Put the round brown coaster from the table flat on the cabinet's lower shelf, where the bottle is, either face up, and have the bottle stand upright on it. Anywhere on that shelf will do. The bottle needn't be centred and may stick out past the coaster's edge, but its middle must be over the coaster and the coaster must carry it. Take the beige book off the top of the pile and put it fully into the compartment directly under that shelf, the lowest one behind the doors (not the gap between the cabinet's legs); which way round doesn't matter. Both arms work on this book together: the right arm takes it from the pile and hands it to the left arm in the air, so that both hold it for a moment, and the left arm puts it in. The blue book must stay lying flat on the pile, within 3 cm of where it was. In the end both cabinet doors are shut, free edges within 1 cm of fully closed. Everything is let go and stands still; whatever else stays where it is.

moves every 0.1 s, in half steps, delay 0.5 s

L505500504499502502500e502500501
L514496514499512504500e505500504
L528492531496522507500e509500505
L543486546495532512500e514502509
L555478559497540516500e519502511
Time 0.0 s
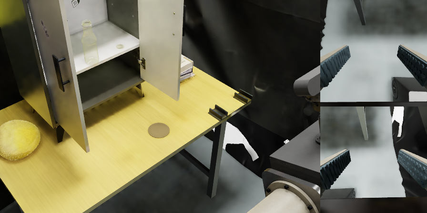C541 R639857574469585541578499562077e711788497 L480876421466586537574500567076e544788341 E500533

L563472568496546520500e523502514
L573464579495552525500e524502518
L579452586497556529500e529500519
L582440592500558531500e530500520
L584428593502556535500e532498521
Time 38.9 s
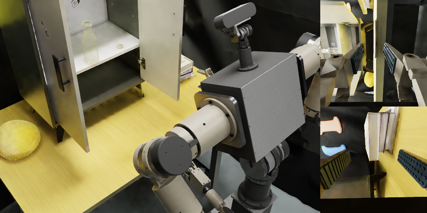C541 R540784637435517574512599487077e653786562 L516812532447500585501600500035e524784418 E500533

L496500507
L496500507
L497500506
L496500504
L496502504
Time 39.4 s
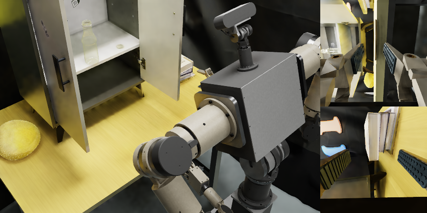C541 R540784637435517574512599487077e653786562 L514812534447500585501600500035e524785419 E500533

L497502503
L497500503
L499500504
L499502504
L497502503
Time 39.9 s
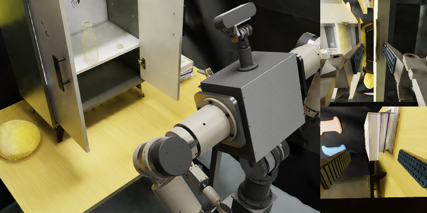C541 R540784637435517574512599487077e653786562 L513812535447500585501600500035e523785420 E500533

L497500503
L496500504
L497502506
L499502504
L497500503
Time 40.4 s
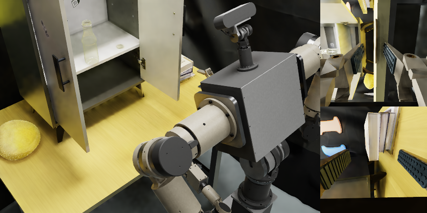C541 R540784637435517574512599487077e653786562 L513812536447500585501600500035e523785421 E500533

hold
hold
hold
hold
L500502500501500501495
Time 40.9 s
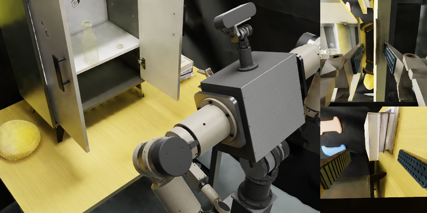C541 R540784637435517574512599487077e653786562 L512812537447500585501600500035e523785422 E500533

L500502500501500501495
L500500500500500500495
L501500499500500500495
L501502499500500500495
L500500500500500500495
L500500500500500500495
L500500500500500500495
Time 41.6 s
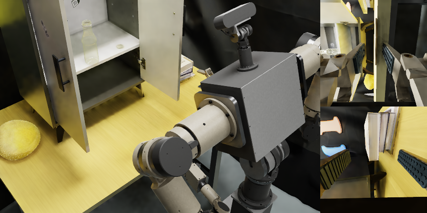C541 R540784637435517574512599487077e653786562 L512812537447500585501600501031e523786422 E500533

L500500500500500500495
L500500500500500500495
L500500500500500500495
L500502500500500500495
L500502500500500500495
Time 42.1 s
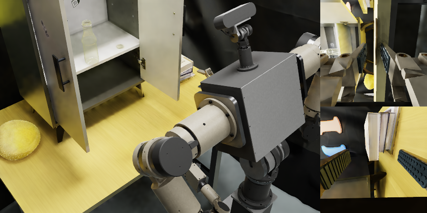C541 R540784637435517574512599487077e653786562 L512812537447500585500600501023e523786422 E500533

L500500500500500500495
L501500499500500500495
L501500499499500499495
L500502500499500499495
hold
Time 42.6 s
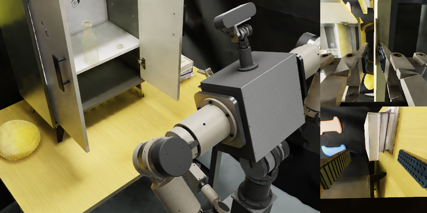C541 R540784637435517574512599487077e653786562 L512812537447500585500600501016e523786422 E500533

hold
hold
hold
hold
L500496500500500500496
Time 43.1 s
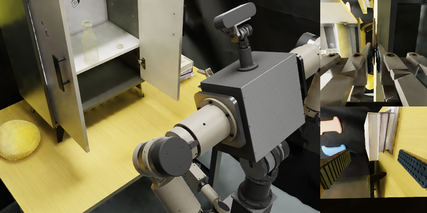C541 R540784637435517574512599487077e653786562 L512812537447500585501600500005e523785422 E500533

L500492500
L501484499
L501476499
L500474500
L500474500500500500508
L501482499
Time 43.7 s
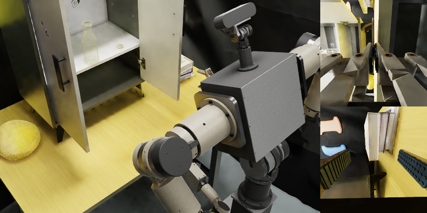C541 R540784637435517574512599487077e653786562 L512811537447500585501600501003e523785421 E500533

L501494499
hold
hold
hold
L493498505e500502503
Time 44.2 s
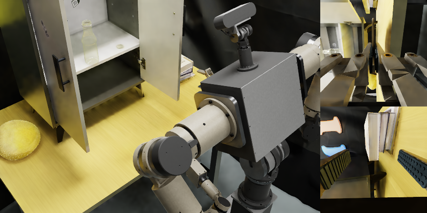C541 R540784637435517574512599487077e653786562 L512805537447500585501600501003e524784419 E500533

L472490515500494503500e495506512
L447478528500488506500e490512529
L427466541500486506500e483516539
L412454552500484506500e477518549
L401442558500482506500e473520559
L395428561502482504500e469518569
L397416565503486503500e464516575
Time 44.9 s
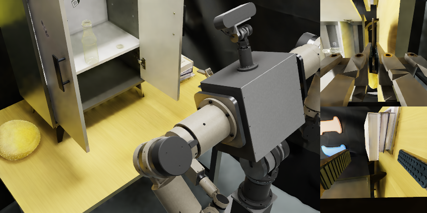C541 R540784637434517574512599487077e653786562 L506802541443499582498600500003e522786422 E500533

L404406566506490500500e461510581
L412396566506492500500e461504587
L425386567504498498500e460498591
L442376566507504498500e460492588
L459372563508508500500e460486585
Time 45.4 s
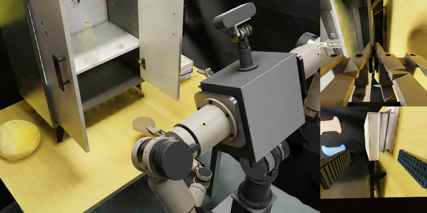C541 R540784637434517574512599487077e653786562 L478785557431496572494600499003e515790439 E500533

L474368558510514501500e461480581
L491368551510516504500e465476574
L503372541510516507500e469474569
L514380535512518508500e473474559
L520394526509518508500e479474549
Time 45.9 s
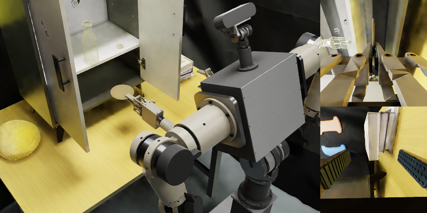C541 R540784637434517574512598487077e653786562 L461757573430494571495600503003e505789459 E500533

L520412516507516507500e483478542
L516436509507510507500e487484529
L510464507504506504500e494490516
L504486501e499496507
hold
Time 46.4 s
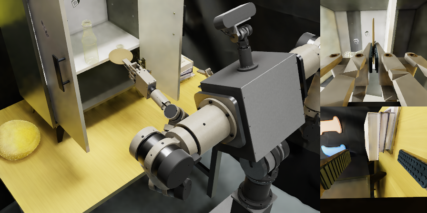C541 R540784637434517574512598487077e653786562 L461720586445483582491599514003e497783479 E500533

hold
hold
hold
L497504506e499498504
L490508520493500499500e489490515
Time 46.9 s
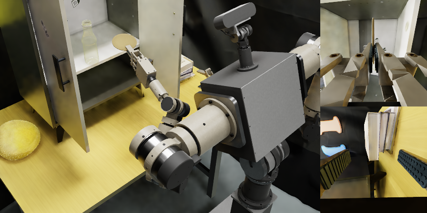C541 R540784637434517574512598487077e653786562 L464711587450479584489598518003e494780484 E500533

L479514538487500496500e477480528
L470518551484502496500e466472534
L460520558481502497500e458464540
L452520561479500494500e454454544
L447518560477502490500e454444547
L447512555478502488500e454438544
L450508549477502487500e455434543
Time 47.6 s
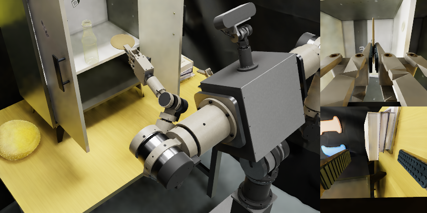C541 R540784637434517573512598487077e653786562 L460714593450486586491599511003e491776488 E500533

L458502540477504487500e461432540
L469496531482506487500e467434533
L478494524485506486500e473442527
L484492518487504488500e480446522
L492490512491504492500e485458516
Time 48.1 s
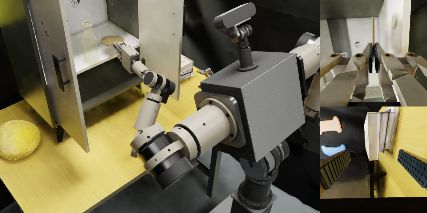C541 R540784637434517573512598487077e653786562 L446721611453513587502599486003e478760500 E500533

L497494506494502495500e492478509
Le497492503
hold
hold
hold
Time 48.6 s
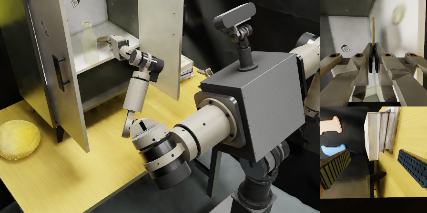C541 R540784637434517573512598487077e653786562 L440721617459530586512595472003e471746507 E500533

hold
L497508503497500497500
L496516507493500496500
L496514507493500499500
L497512506494500497500e479486497
L497514506e477490495
L496512504
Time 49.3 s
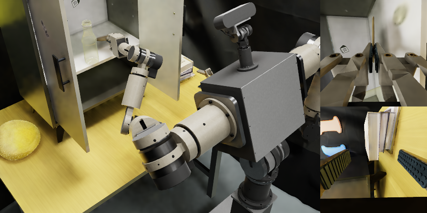C541 R540784637434517573512598487077e653786562 L440720618460533585514594470003e470743508 E500533

L497514506
L497514506
L499510501497500500540
L500504500497500500540e491496498
L500500500500500500540
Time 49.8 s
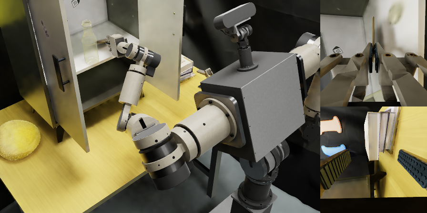C541 R540784637434517573512598487077e653786562 L439724619461538584516592465003e467740509 E500533

L499500501500500500533
L500500500500500500520
L500500500500500500509
hold
hold
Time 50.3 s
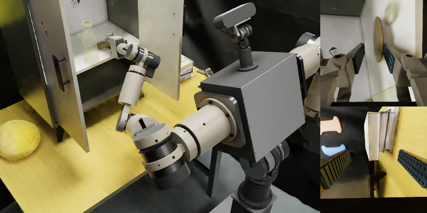C541 R540784637434517573512598487077e653786562 L439726620461539583517592464045e467740508 E500533

hold
hold
L505502488
L509502478
L510500477
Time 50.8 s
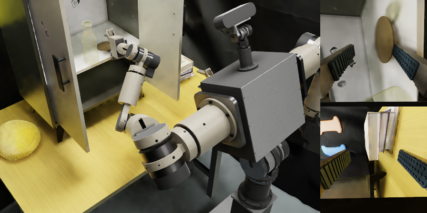C541 R540784637434517573512598487077e653786562 L439726620461539583516592465064e466741508 E500533

L513500477
L512502478
L510500477
L509500481
L509502481e490510491
L510500477e488510489
L510500477
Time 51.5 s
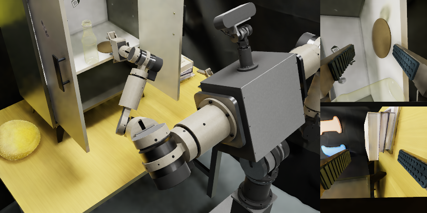C541 R540784637434517573512598487077e653786562 L442726614461539583517592465064e466744507 E500533

L510500477
L510500477
L512500478
L509500481
L508498486
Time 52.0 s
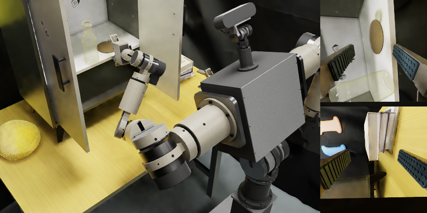C541 R540784637434517574512598487077e653786562 L445726607461539583516592464064e465746505 E500533

L508496486
L505496488
L504490493
L503482494
L503476497501502501511
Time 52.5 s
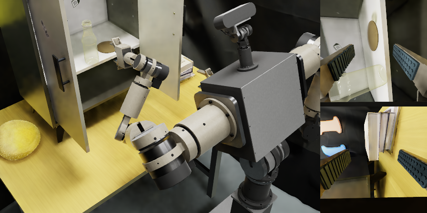C541 R540784637434517574512598487077e653786562 L447726602461539583517592464064e466748504 E500533

L503474497501500501511
L500474497500500500508
L501472499
L501482499
L500494500
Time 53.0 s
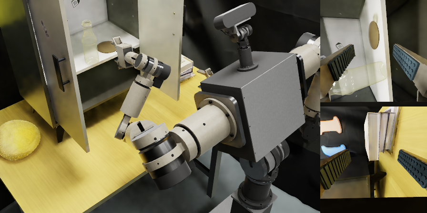C541 R540784637434517574512598487077e653786562 L448722599461539584516592465067e466746505 E500533

hold
hold
hold
L500500500501498499500e501502501
L499500501505496491500e504506498
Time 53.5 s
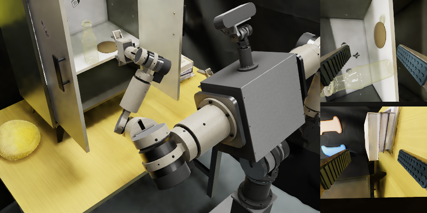C541 R540784637434517574512598487077e653786562 L449717599461539584516592465075e466743507 E500533

L494502503512492484500e506514497
L492502500517488478500e508522494
L492504500522486474500e512526492
L487502499527482468500e517532491
L486504498528482463500e518534489
L483504495531482460500e519536488
L480504492535480459500e522538485
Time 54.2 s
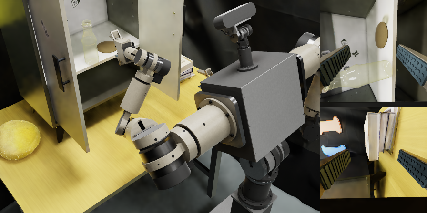C541 R540784637434517574512598487077e653786562 L448716599461536584526593472075e467745506 E500533

L478506488536478457500e526540483
L478506483535480456500e526538483
L477506481536482457500e528536482
L475506480537482460500e526536480
L476510476534482460500e526532480
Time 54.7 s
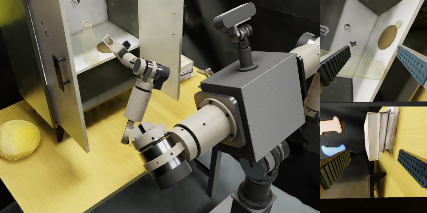C541 R540784637435517574512598487077e653786562 L444716598457526586558581505075e471753504 E500533

L478508474534484463500e528530482
L479506475531486469500e525528482
L481508477526488472500e522522485
L485506478524490476500e521518486
L488504481520492481500e516516488
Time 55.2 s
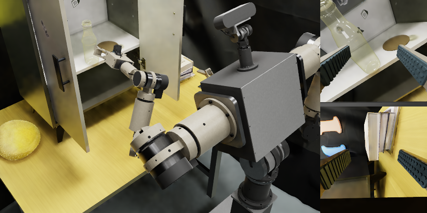C541 R540784637435517574512598487077e653786562 L437717593449514585580543541075e478763499 E500533

L492504488512494487500e511510494
L495502493507496493500e506504497
Le503502497
hold
hold
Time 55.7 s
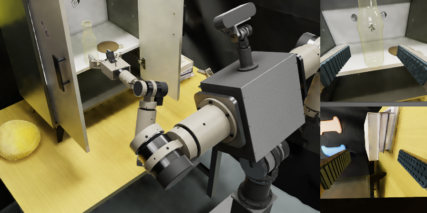C541 R540784637435517574512598487077e653786562 L432718587441506581581505558075e484770494 E500533

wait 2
L500502503
L502502507
L503500508e463496493
L502500507e449494491
L499498507
L496500507
